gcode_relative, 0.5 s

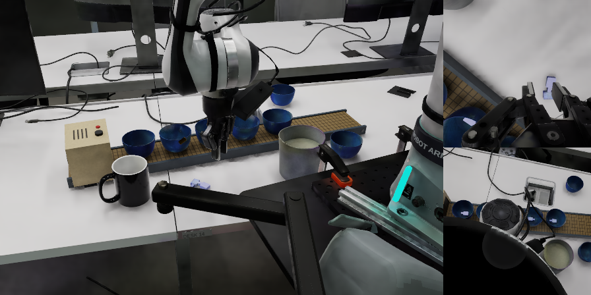R 426 220 99, 2 -1 -100, -63 77 -2, 30. Camera -384 528 667, 79 -30 -54, -36 -93 0

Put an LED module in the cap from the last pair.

G91 G1 X2.2 Y17.8 Z-10.3 A0.4 B0.2 C-2.1 S29.8
